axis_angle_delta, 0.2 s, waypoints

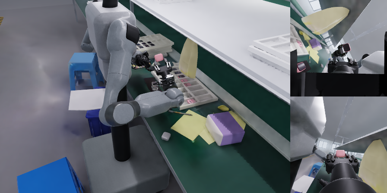R 255 -44 312, 15 96 24, 95 -20 23, 50. L 220 -15 258, 2 -97 23, -46 20 87, 62. Camera -251 -1084 878, 30 75 -59, 93 -37 0

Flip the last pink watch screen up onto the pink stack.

right position: 0.7 1.4 2.6; rotation: 0.94 -0.27 -0.19 5.1; gripper: 2.5
left position: 0.9 2.1 3.8; rotation: -0.55 0.74 0.38 23.6; gripper: 6.3
